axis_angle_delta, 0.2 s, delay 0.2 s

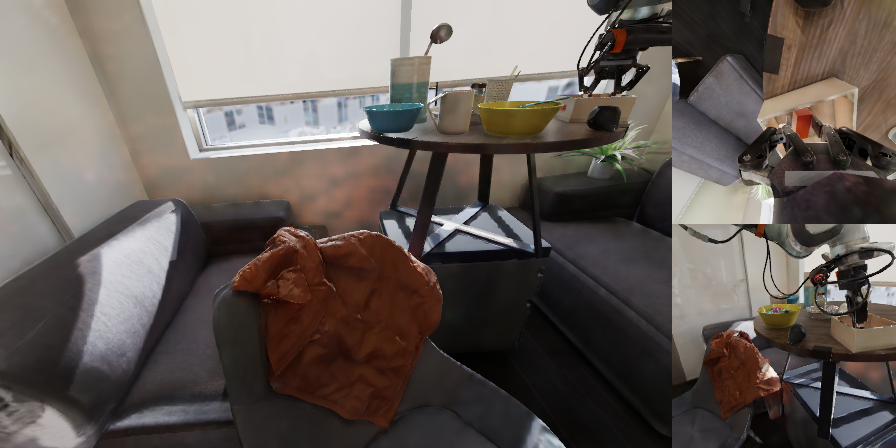R 537 -511 43, 9 -17 -98, 90 44 1, 39. Camera 177 522 148, 78 -41 -47, -49 -87 -6

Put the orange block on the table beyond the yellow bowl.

position: 0.3 -0.8 -1.7; rotation: -0.28 0.15 0.95 1.0; gripper: 3.9
